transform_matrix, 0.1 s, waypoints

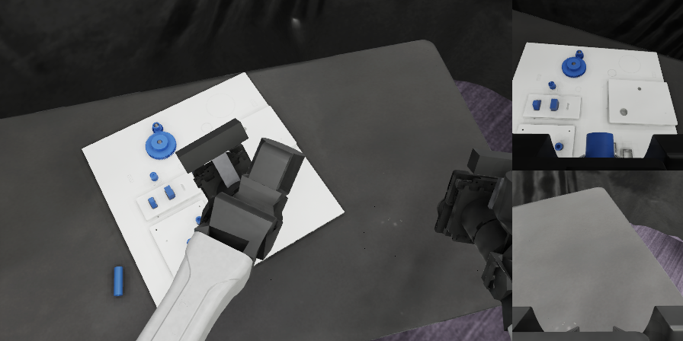R 286 -377 130, 69 -33 -65, -43 -90 1, 37. L 418 -43 130, 73 12 -68, 25 -96 10, 29. Camera 159 -2 780, 40 -13 -91, -29 -96 1
right matrix: 0.585 -0.427 0.689 0.286 -0.272 -0.904 -0.330 -0.377 0.764 0.006 -0.646 0.130; gripper: 0.037
left matrix: 0.641 0.249 0.726 0.418 0.240 -0.963 0.119 -0.043 0.729 0.098 -0.678 0.130; gripper: 0.029

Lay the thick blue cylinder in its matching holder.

right matrix: 0.582 -0.432 0.689 0.286 -0.273 -0.902 -0.335 -0.377 0.766 0.006 -0.643 0.131
left matrix: 0.672 0.263 0.692 0.415 0.207 -0.964 0.165 -0.063 0.711 0.033 -0.702 0.115; gripper: 0.019
